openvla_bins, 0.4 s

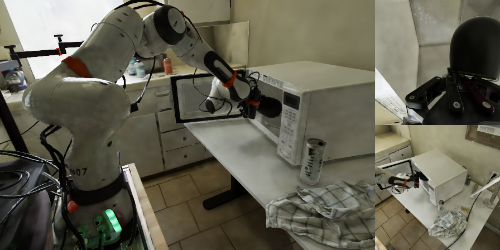R 393 -149 1055, 86 -20 47, -3 90 44, 8. Camera 516, -9 -90 -42

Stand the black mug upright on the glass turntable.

128 128 128 128 128 128 1
